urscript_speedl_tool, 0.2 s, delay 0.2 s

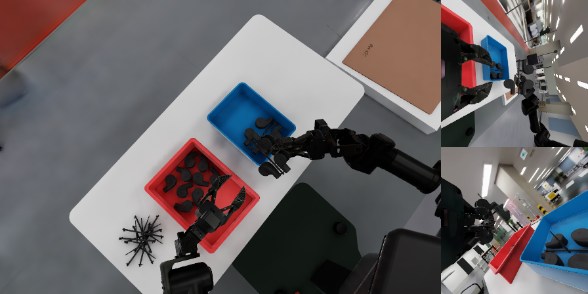R 146 871 196, -99 8 -9, 12 72 -69, 4. L 37 893 94, 59 35 73, 74 13 -66, 50. Camera 1098, -2 97 23, 100 2 0

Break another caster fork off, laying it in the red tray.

speedl(in_tool([0.000, 0.000, 0.000, 0.00, 0.00, 0.00]), a=5) # right
rq_move(255) # right
speedl(in_tool([0.056, 0.044, 0.103, -0.27, 0.49, 0.35]), a=5) # left
rq_move(122) # left
